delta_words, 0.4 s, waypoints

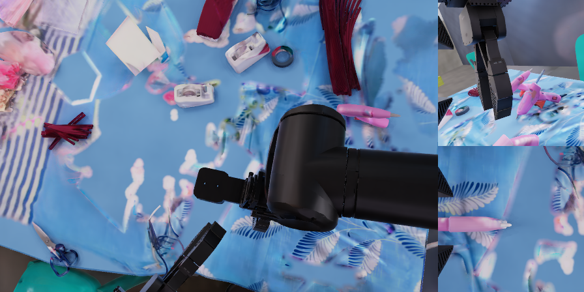R -89 726 62, -22 97 1, 22 4 98, 58. L -164 621 7, 58 29 76, -44 90 -1, 56. Camera 852, -24 94 25, 97 24 0

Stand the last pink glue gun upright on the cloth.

R right 2 up 54 away 4 tipaway 1 open 1 L right 0 tipaway 0 open 1
